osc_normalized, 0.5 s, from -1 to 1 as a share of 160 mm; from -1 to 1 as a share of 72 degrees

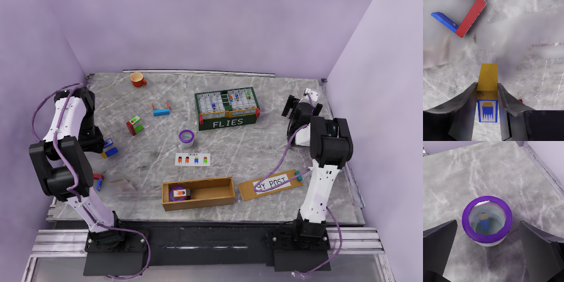R 536 -401 50, 90 -37 -25, -38 -93 1, 84. L 299 400 127, -18 28 -94, 84 54 0, 26. Camera -164 16 965, 51 -3 -86, -1 -100 2

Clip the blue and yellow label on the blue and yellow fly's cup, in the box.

[-0.003, 0.000, -0.089, 0.001, 0.002, -0.002, -0.93, 0.000, 0.000, -0.002, 0.000, 0.000, 0.000, 1.00]
